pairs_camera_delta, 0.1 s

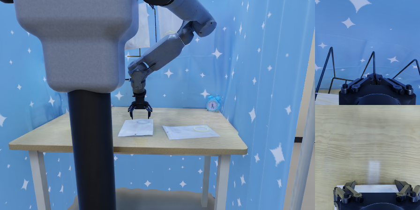R -98 81 1113, -3 81 58, 100 0 5, 89. L -26 -568 1127, 32 57 75, 95 -22 -23, 5. Camera 339, 0 -97 -23

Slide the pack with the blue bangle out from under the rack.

R: position x=+0 y=+9 z=-22 rotation rx=-0.5 ry=-0.1 rz=-0.2 grip=+1 | L: position x=+0 y=+0 z=+0 rotation rx=+0.0 ry=+0.0 rz=+0.1 grip=-5
